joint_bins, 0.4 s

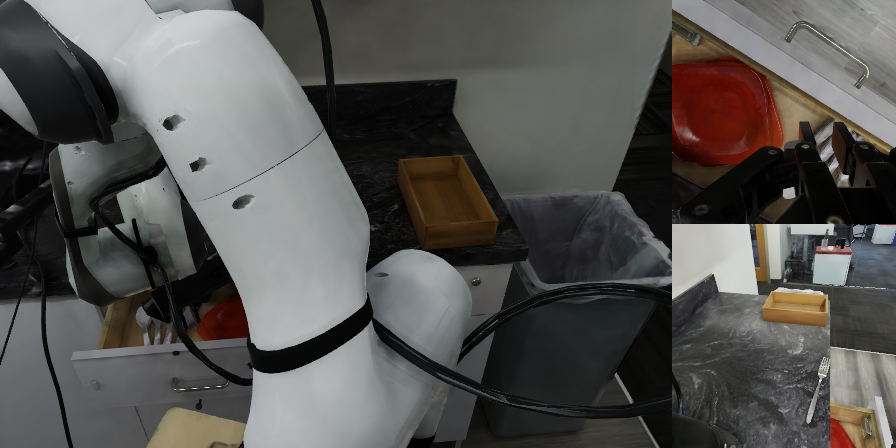R joints 73 31 -16 -136 20 169 -13, 309 389 204, 8 0 -100, -79 61 -6, 21. Camera -283 -45 976, 75 20 -63, 26 -97 0

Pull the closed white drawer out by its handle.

119 156 131 159 153 117 163 62
